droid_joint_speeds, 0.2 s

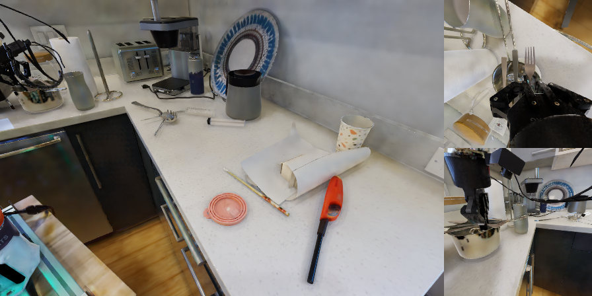R joints 43 21 23 -97 -28 127 -15, 357 613 118, 29 9 -95, -96 -4 -29, 20. Camera 71 -605 410, 68 47 -56, 56 -83 -2

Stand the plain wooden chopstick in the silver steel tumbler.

[-0.01, -0.08, 0.03, 0.01, 0.05, -0.09, -0.03, 0.70]
